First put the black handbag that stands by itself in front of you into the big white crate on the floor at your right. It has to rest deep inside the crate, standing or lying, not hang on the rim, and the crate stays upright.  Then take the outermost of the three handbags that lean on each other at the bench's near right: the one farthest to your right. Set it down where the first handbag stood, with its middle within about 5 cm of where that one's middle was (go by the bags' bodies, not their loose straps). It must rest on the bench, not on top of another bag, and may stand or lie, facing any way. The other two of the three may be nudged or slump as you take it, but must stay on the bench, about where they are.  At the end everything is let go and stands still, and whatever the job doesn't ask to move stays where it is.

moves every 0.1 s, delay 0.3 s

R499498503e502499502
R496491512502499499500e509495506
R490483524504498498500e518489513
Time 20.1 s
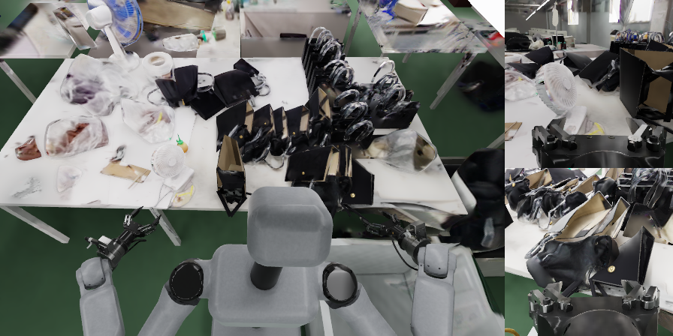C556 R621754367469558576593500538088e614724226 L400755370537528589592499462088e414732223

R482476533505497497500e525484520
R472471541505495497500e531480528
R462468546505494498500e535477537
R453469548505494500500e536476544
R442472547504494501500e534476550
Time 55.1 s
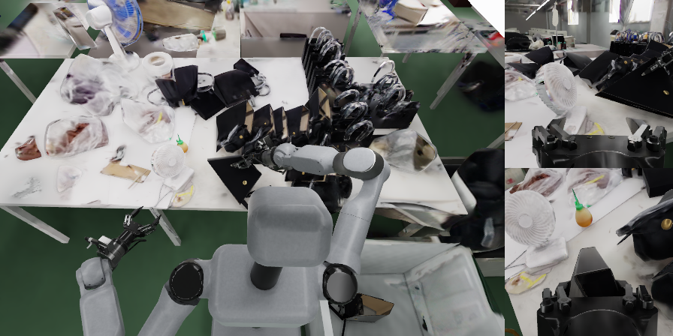C556 R481767439428562530557529577062e591669366 L400755370537528589592499462088e414732223

hold
hold
hold
R500501500500500500527
R500501500500500500527
R500501500500500500523
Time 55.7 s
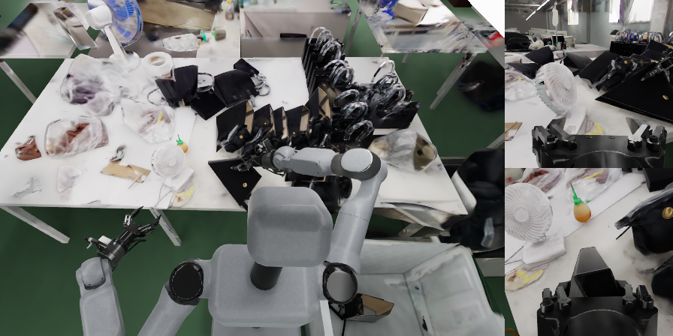C556 R481771438428563530557529577062e591671367 L400755370537528589592499462088e414732223

R501503498499500499508
R502503498
R501503499
R501502499
hold
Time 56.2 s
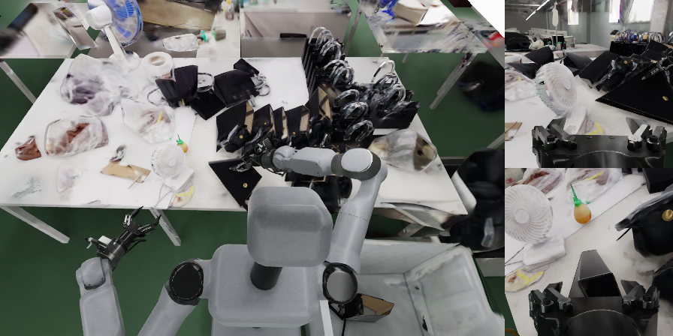C556 R480771439428563530557529577087e591671367 L400755370537528589592499462088e414732223

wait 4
R508484502e507491494
R526449505e522472478
R539417507e534458463
R532425505e529465465
R513464499e513484483
R502494496
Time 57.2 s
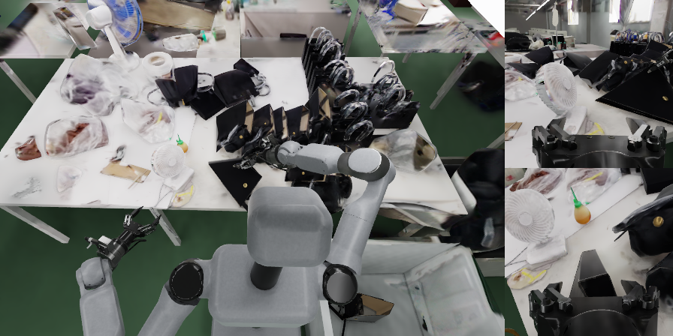C556 R488760438429564529557530576087e595666363 L400755370537528589592499462088e414732223

R500501497
hold
hold
hold
hold
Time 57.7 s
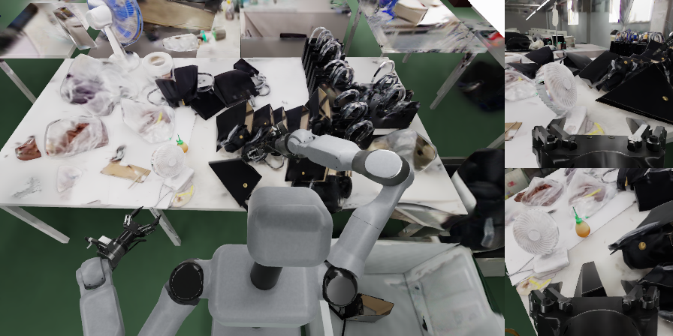C556 R493746439428563530558529576087e601658355 L400755370537528589592499462088e414732223

hold
hold
hold
hold
hold
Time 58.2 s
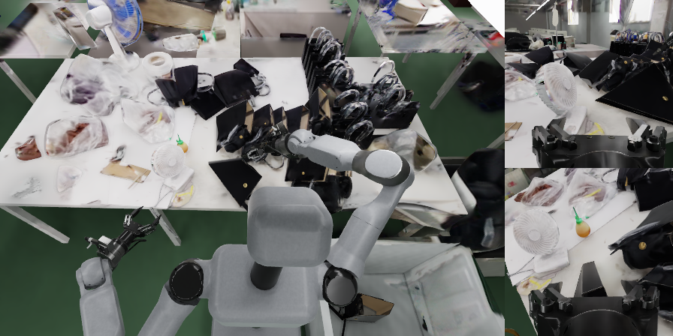C556 R493746439428563530558529576087e601658355 L400755370537528589592499462088e414732223

hold
hold
hold
hold
hold
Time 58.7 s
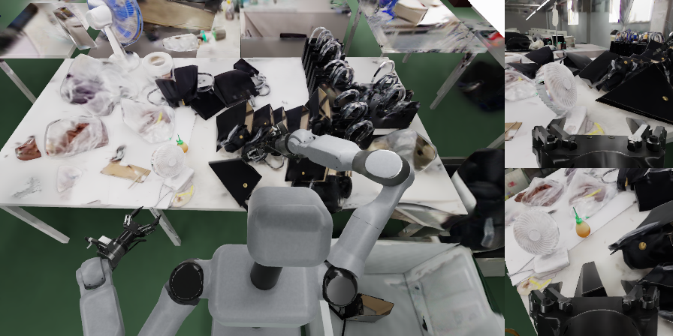C556 R493746439428563530557529576087e601658355 L400755370537528589592499462088e414732223

done
